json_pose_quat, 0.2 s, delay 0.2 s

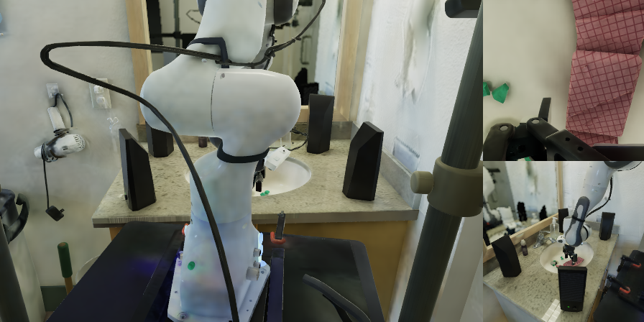R 531 4 -97, 0 0 -100, -95 31 0, 87. Camera -564 -122 526, 90 14 -40, 15 -99 0
{"arm": {"position": [0.531, 0.004, -0.097], "rotation": [0.002, -0.588, 0.809, -0.001], "gripper": 0.087}}

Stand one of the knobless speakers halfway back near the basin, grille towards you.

{"arm": {"position": [0.529, 0.004, -0.023], "rotation": [0.000, -0.587, 0.810, 0.000], "gripper": 0.088}}
